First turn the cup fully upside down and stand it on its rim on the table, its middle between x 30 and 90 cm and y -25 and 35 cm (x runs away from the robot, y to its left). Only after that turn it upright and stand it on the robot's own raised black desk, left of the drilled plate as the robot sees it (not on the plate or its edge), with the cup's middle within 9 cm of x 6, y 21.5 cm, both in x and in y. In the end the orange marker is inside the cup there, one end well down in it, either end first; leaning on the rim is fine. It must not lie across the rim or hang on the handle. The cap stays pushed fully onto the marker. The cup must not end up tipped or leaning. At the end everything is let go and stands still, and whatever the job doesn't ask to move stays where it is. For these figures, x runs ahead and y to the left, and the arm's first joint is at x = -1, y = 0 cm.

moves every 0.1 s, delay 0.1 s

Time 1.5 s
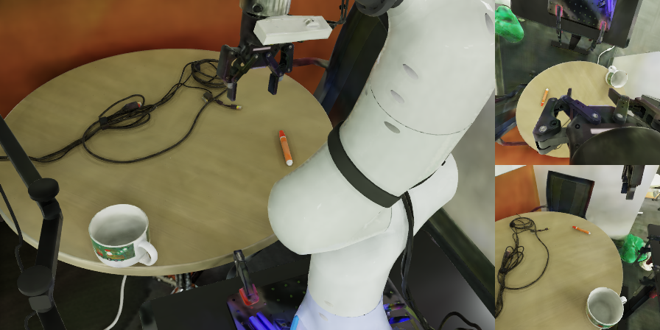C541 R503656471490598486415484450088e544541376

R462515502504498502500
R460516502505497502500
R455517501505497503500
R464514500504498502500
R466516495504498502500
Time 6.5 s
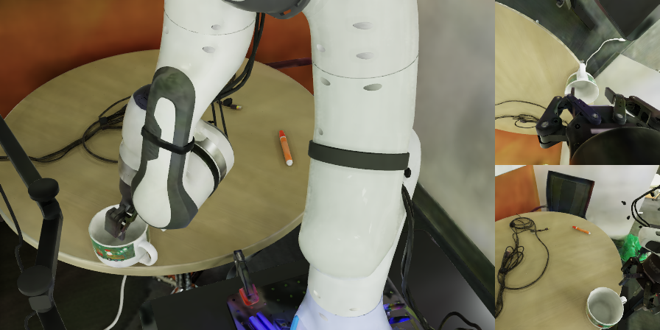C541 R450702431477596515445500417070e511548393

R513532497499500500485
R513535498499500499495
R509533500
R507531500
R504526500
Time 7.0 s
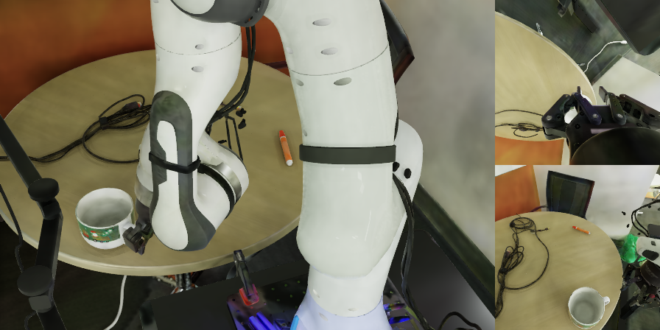C541 R457714430477596516445500417049e500555399

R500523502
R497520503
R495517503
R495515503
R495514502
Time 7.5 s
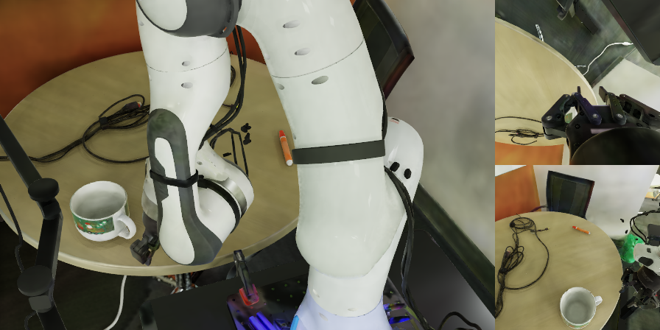C541 R458720430478596516445501417049e494561403

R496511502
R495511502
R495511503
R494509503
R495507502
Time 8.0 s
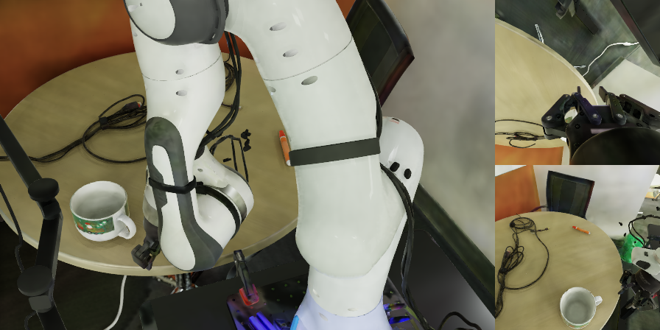C541 R458724430478596516445501417049e491564405

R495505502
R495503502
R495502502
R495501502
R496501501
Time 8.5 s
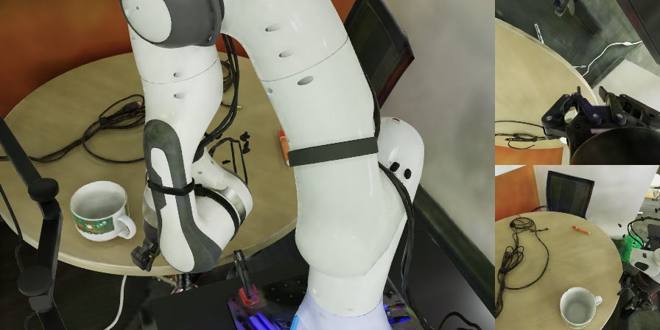C541 R457725430477596515445500417049e490566406

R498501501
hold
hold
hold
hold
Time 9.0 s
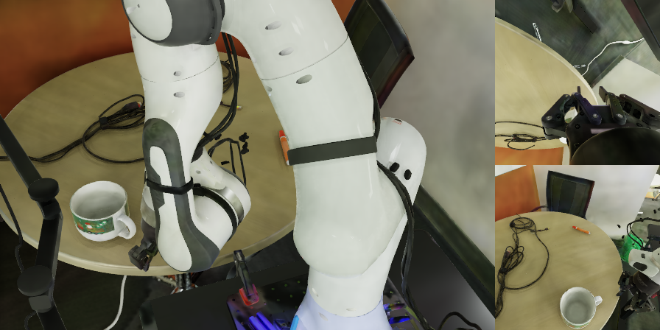C541 R456725431477596515444499417049e490566407

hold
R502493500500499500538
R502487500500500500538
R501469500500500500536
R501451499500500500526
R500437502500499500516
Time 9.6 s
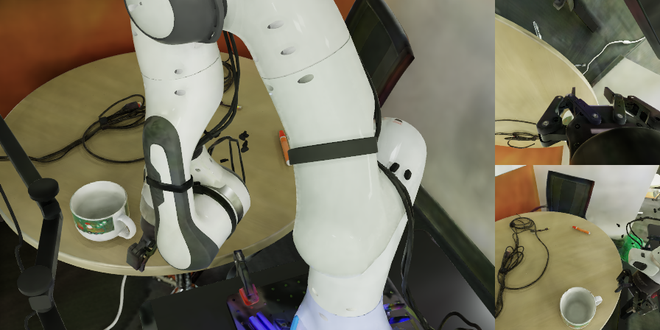C541 R455722432476596515445500417081e494562405

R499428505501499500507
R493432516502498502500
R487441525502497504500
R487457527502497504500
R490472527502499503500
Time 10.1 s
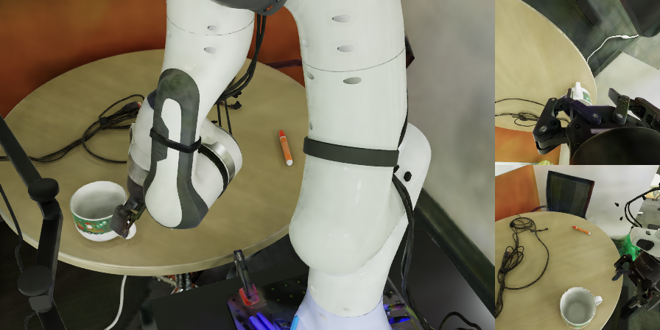C541 R450703438472595517448500415088e509551399

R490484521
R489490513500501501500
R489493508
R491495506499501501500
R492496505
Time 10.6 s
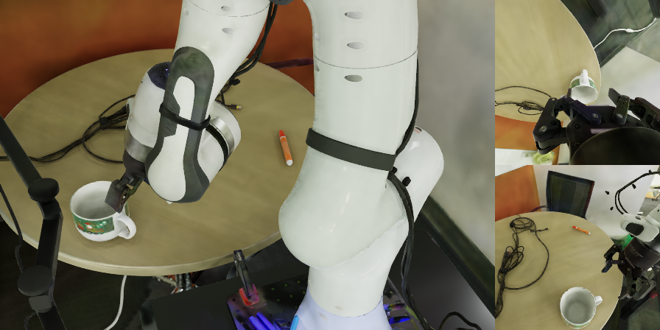C541 R446697446469593519450501413088e515549400

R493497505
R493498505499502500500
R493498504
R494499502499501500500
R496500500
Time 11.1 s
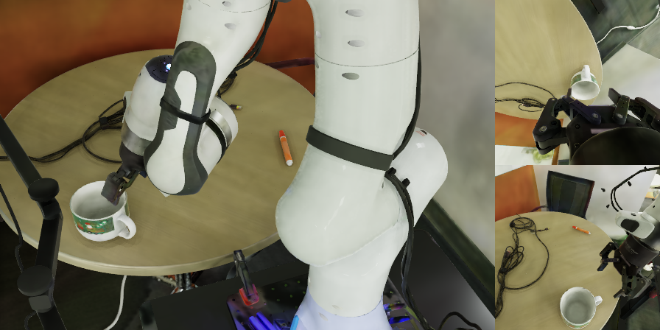C541 R444695449467592519450501413088e516549402

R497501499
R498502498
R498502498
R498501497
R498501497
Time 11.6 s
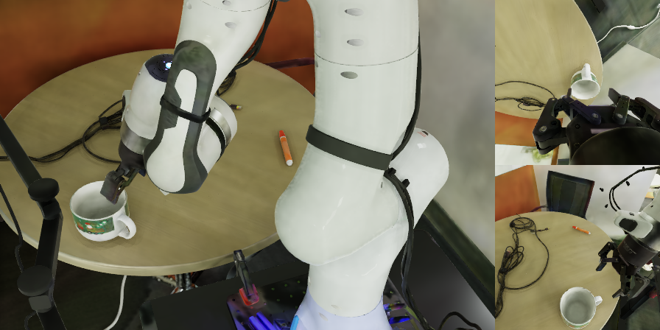C541 R443695450467592519451501413088e516549402

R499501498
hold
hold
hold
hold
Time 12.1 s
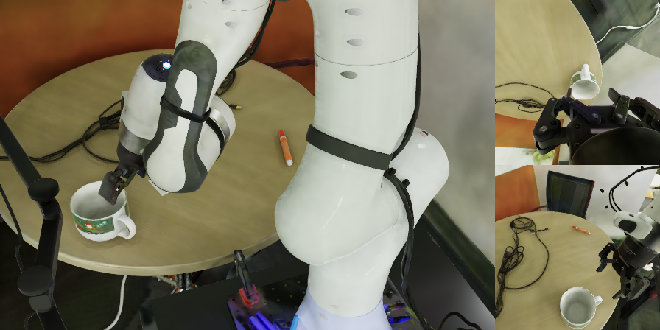C541 R443695449468593519450500414088e516549402

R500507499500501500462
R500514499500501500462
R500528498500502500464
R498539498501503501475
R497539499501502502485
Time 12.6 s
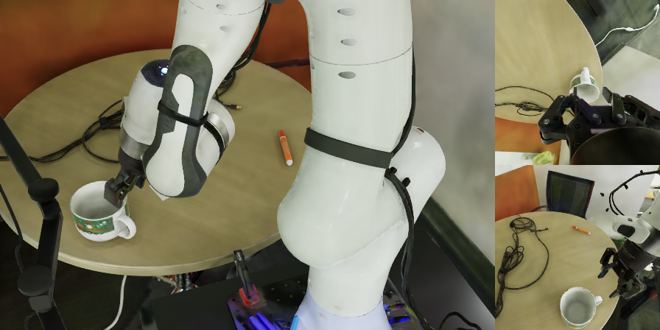C541 R444699448469594518448499414060e512551404

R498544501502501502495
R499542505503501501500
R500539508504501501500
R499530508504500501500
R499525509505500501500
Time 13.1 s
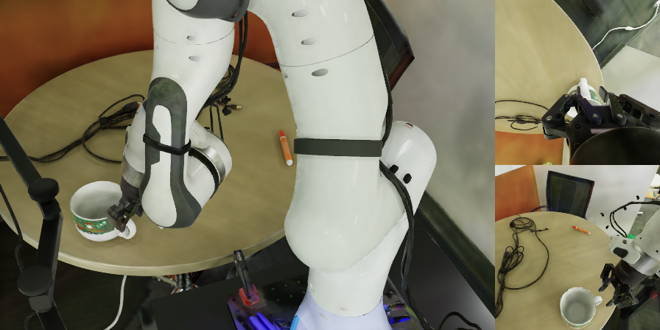C541 R443716445470594516445497416050e499561410

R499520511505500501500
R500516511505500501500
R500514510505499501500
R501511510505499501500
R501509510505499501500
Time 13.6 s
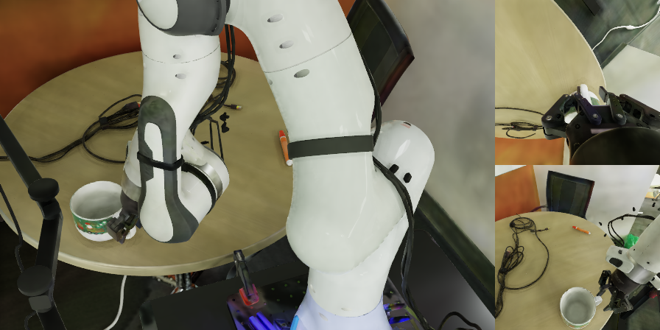C541 R442722445470594517444497417050e493567413

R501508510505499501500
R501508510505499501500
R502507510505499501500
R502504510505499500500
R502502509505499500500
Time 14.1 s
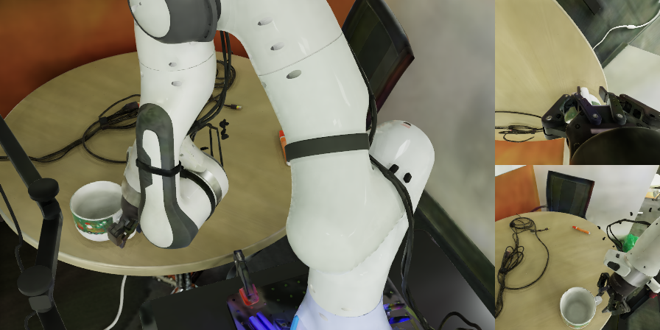C541 R442726446469594516444496417050e491570415

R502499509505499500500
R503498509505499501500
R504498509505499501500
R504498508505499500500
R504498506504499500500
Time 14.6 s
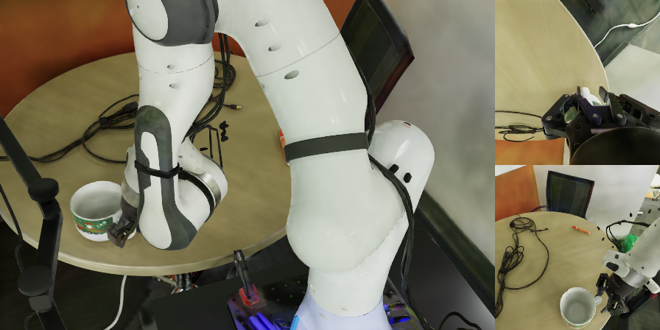C541 R442726447469593518444497417050e490571415

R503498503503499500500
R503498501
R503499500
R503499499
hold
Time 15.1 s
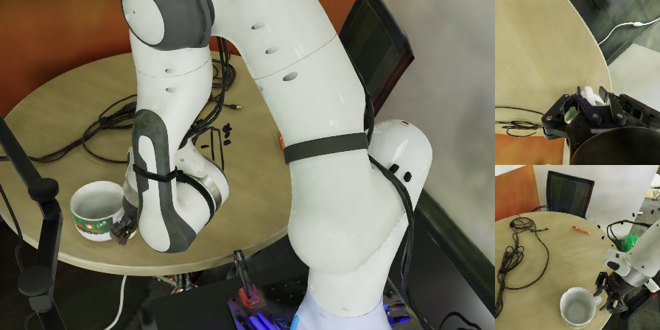C541 R442726448469593520445500416050e488572414

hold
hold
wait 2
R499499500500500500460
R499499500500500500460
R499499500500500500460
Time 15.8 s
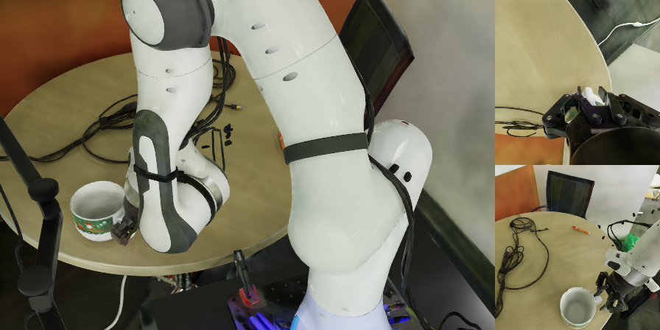C541 R443726448469593520445500416042e489572414

R499499500500500500463
R499499500500500500473
R499499500500500500482
R499499500500500500482
R499499500500500500482
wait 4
R498492501499500499490
R496484503499500498490
R492466506497499496490
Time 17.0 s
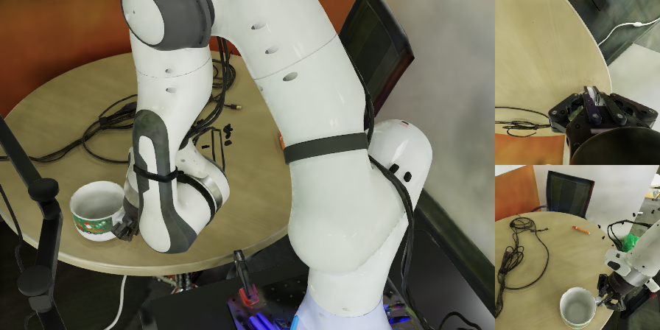C541 R442726448469593520445500416018e490571413

R489450508495498494490
R490434511493497490490
R494423514491496487490
R506423518490495482490
R517427521489494479490
